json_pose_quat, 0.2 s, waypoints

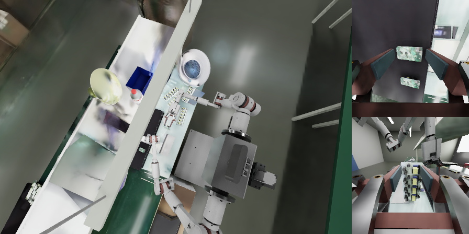R 437 -143 176, 0 100 0, 100 0 0, 41. L 572 43 78, 23 2 -97, -97 0 -23, 63. Camera 292 60 1418, 8 -23 -97, -93 -36 0
{"right": {"position": [0.437, -0.143, 0.176], "rotation": [0.502, -0.499, -0.499, -0.500], "gripper": 0.041}, "left": {"position": [0.572, 0.043, 0.078], "rotation": [0.086, -0.704, 0.701, -0.074], "gripper": 0.063}}

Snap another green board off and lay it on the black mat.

{"right": {"position": [0.438, -0.144, 0.178], "rotation": [0.502, -0.497, -0.498, -0.503], "gripper": 0.000}, "left": {"position": [0.568, 0.041, 0.088], "rotation": [0.079, -0.704, 0.701, -0.081], "gripper": 0.070}}
